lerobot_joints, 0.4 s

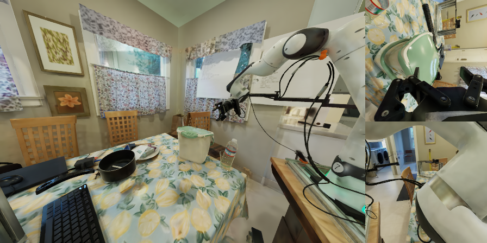R joints -40 30 -11 -103 63 91 -37, 533 -275 325, 46 77 -44, 36 29 89, 86. Camera 449 524 477, 39 -88 -26, -91 -41 4
{"j1.pos": -40.0, "j2.pos": 29.6, "j3.pos": -10.9, "j4.pos": -102.7, "j5.pos": 63.4, "j6.pos": 91.0, "j7.pos": -37.0, "grip.pos": 98}

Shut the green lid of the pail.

{"j1.pos": -39.9, "j2.pos": 29.4, "j3.pos": -10.9, "j4.pos": -102.9, "j5.pos": 63.4, "j6.pos": 91.1, "j7.pos": -37.1, "grip.pos": 98}
